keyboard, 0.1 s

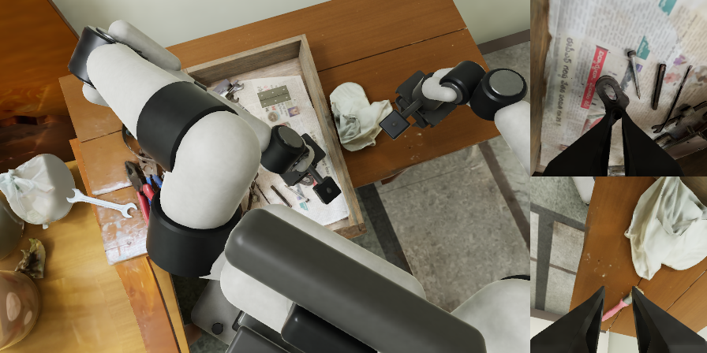R 309 782 339, 0 100 0, -64 0 76, 33. L 68 861 240, 1 100 -1, -76 0 -65, 11. Camera 912, 0 97 26, 100 0 0

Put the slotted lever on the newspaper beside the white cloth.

L> d5 r1 w23 e5 x11
